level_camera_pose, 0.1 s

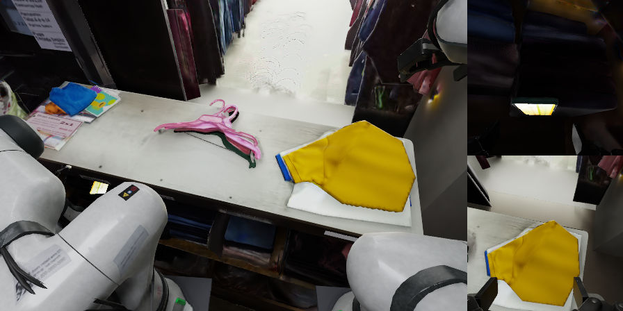R 353 311 438, 7 87 49, 100 -3 -8, 90. L -642 951 576, -3 51 86, -100 -3 -1, 89. Camera 1259, -3 77 64, 100 4 0
R588578359507587549600497492090 L339738394497551586400497499089

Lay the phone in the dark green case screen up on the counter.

L341741395499552585400500499090
